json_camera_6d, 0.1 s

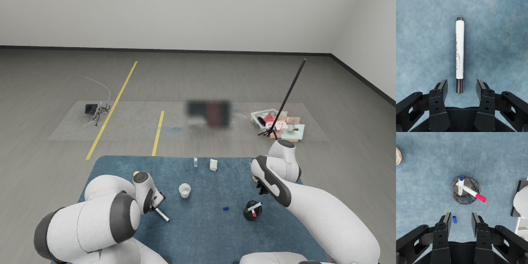R 328 300 917, -10 78 62, 3 63 -78, 32. L -261 439 1032, 1 71 71, -61 56 -55, 44. Camera 1124, 3 -69 -72
{"right": {"position": [0.328, 0.300, 0.917], "rotation": [0.994, 0.060, 0.091, 0.034, 0.627, -0.779], "gripper": 0.032}, "left": {"position": [-0.261, 0.439, 1.032], "rotation": [0.789, 0.431, -0.437, -0.614, 0.563, -0.554], "gripper": 0.044}}

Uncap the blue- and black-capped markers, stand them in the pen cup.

{"right": {"position": [0.328, 0.300, 0.917], "rotation": [0.994, 0.060, 0.091, 0.034, 0.626, -0.779], "gripper": 0.032}, "left": {"position": [-0.266, 0.435, 1.038], "rotation": [0.786, 0.443, -0.431, -0.618, 0.555, -0.557], "gripper": 0.044}}
